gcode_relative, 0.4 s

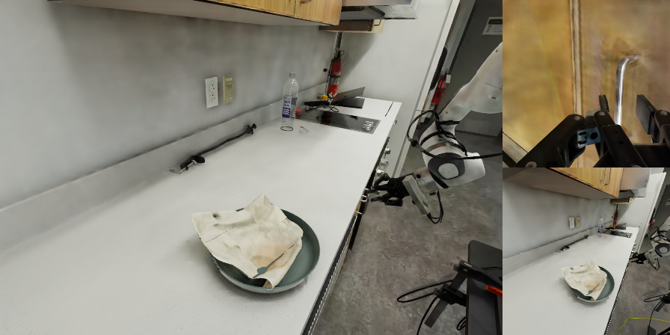R 495 -393 88, 76 10 -64, 64 7 76, 34. Camera 375 552 633, 54 -70 -47, -78 -62 3

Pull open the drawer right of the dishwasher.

G91 G1 X-0.3 Y-0.1 Z0.6 A0.0 B0.0 C0.0 S33.9
